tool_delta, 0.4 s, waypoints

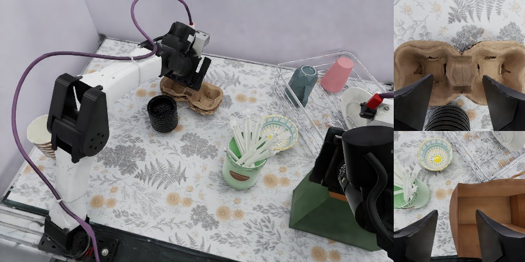R 259 459 209, 25 58 78, 96 -2 -29, 51. L -25 650 586, 32 77 55, 86 0 -50, 70. Camera 750, 0 85 52, 100 0 0

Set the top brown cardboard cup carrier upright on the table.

R484496513503503501499 L477503527500500499501
